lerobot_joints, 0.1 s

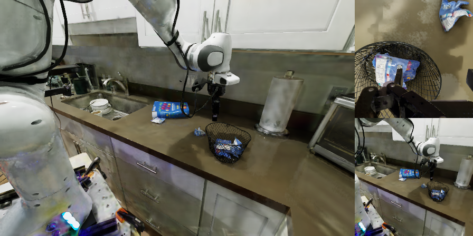R joints 4 18 -14 -112 5 134 46, 617 -104 146, 6 -3 -100, 84 54 4, 87. Camera 49 -420 448, 63 63 -45, 71 -70 1
{"j1.pos": 3.9, "j2.pos": 18.4, "j3.pos": -14.0, "j4.pos": -112.5, "j5.pos": 4.6, "j6.pos": 133.8, "j7.pos": 45.9, "grip.pos": 100}

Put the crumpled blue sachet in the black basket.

{"j1.pos": 5.2, "j2.pos": 17.8, "j3.pos": -12.4, "j4.pos": -114.7, "j5.pos": 3.7, "j6.pos": 137.9, "j7.pos": 43.2, "grip.pos": 100}
